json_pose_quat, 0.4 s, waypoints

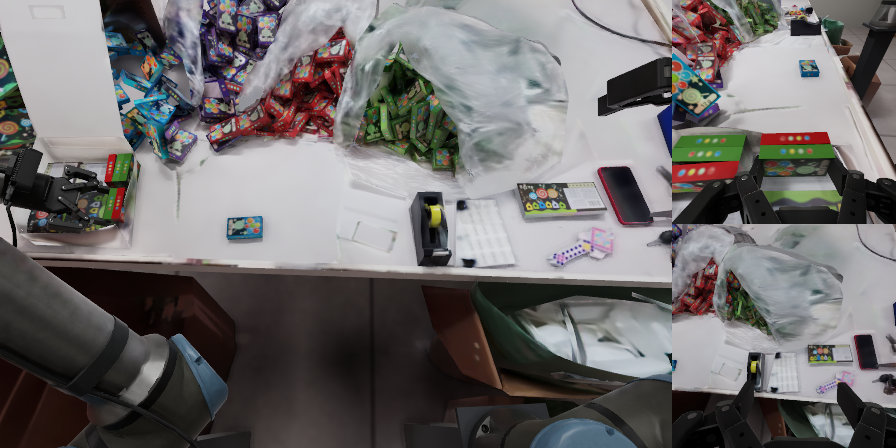R 378 -368 432, 47 -1 -88, -1 -100 1, 88. L 501 455 33, 3 -82 -58, -100 -3 0, 72. Camera 75 5 747, 46 -4 -89, -5 -100 2
{"right": {"position": [0.378, -0.368, 0.432], "rotation": [0.006, 0.971, -0.004, 0.241], "gripper": 0.088}, "left": {"position": [0.501, 0.455, 0.033], "rotation": [0.318, 0.637, -0.619, 0.332], "gripper": 0.072}}

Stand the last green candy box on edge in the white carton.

{"left": {"position": [0.502, 0.453, 0.033], "rotation": [0.317, 0.636, -0.622, 0.328], "gripper": 0.079}}
